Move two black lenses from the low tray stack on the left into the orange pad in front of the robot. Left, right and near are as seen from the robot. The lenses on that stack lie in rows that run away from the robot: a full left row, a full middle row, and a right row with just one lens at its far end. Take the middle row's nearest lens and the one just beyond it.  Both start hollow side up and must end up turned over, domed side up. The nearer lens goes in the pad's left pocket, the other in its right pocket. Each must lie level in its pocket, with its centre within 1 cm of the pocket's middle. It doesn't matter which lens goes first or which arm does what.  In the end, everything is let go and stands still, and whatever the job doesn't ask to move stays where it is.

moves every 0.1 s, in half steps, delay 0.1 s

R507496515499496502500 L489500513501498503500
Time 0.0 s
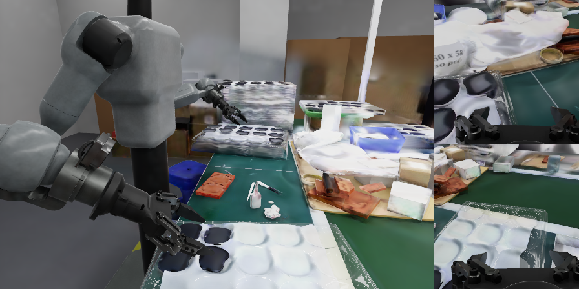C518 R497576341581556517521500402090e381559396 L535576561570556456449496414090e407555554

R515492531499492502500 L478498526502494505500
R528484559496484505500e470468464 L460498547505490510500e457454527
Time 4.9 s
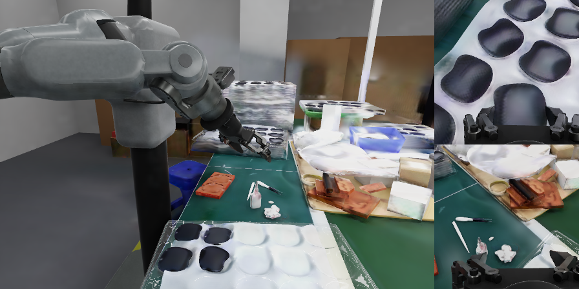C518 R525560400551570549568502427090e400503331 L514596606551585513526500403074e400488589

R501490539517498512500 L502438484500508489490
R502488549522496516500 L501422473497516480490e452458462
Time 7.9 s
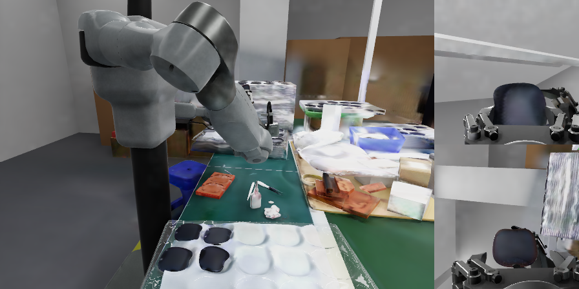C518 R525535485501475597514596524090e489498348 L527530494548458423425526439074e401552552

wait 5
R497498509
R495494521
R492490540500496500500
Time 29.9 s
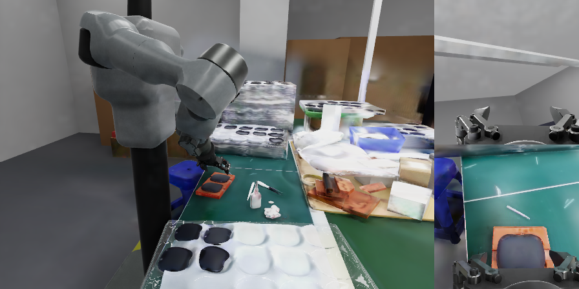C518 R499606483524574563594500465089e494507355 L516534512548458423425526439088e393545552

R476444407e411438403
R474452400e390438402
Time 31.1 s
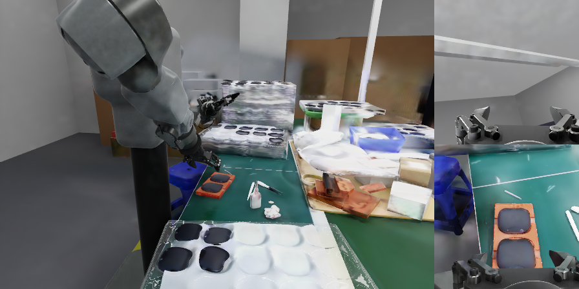C518 R491595458524575562593500464089e467491332 L516534512548458423425526439088e393545552

hold
hold
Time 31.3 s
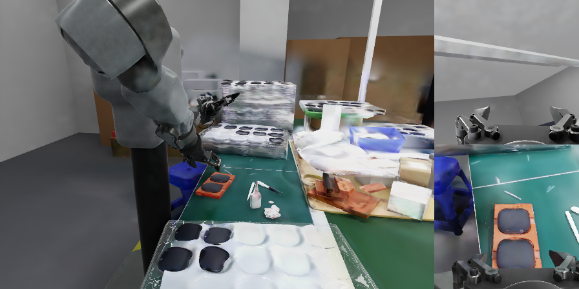C518 R491595458524575562593500464089e467491332 L516534512548458423425526439088e393545552

hold
hold
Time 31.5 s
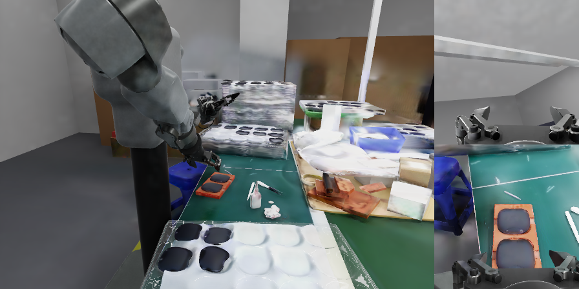C518 R491595458524575562593499464089e467491332 L516534512548458423425526439088e393545552

hold
hold
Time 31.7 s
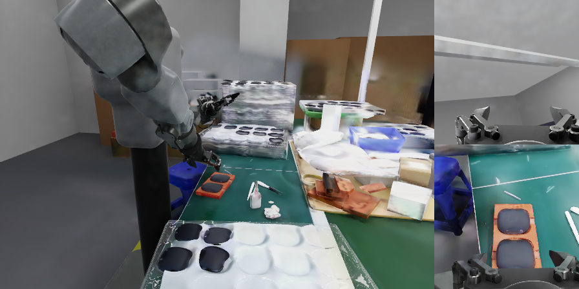C518 R491595458524575562593499464089e467491332 L516534512548458423425526439088e393545552

hold
hold
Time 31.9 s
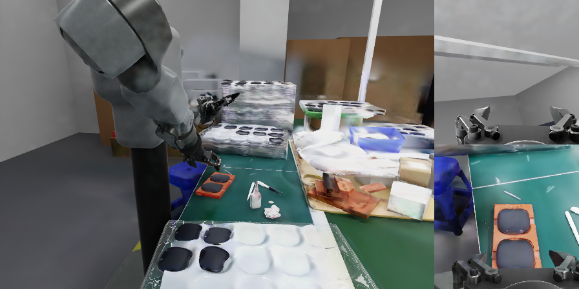C518 R491595458524575562593499464089e467491332 L516534512548458423425526439088e393545552

hold
hold
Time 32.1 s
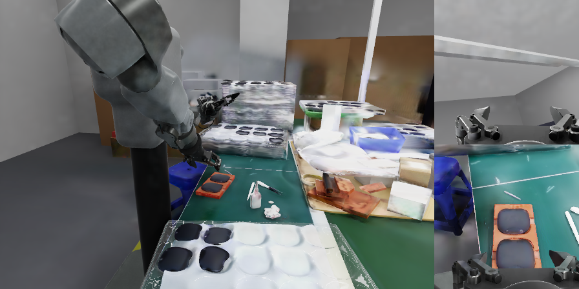C518 R491595458524575562593499464089e467491332 L516534512548458423425526439088e393545552

done
